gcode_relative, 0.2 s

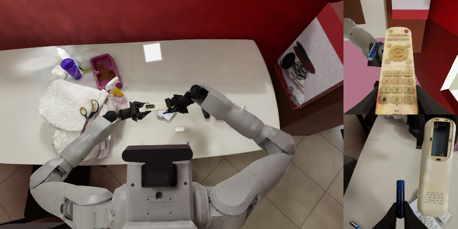R 440 -39 268, -18 65 -74, 96 27 0, 9. L 465 79 257, 17 -96 23, 98 18 1, 44. Camera 79 -27 1302, 31 -2 -95, -2 -100 1

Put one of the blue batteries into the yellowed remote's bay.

T1 G91 G1 X4.9 Y15.6 Z8.2 A0.5 B0.0 C-0.4 S0.0
T2 G91 G1 X0.0 Y0.0 Z0.0 A0.0 B0.0 C0.0 S0.0
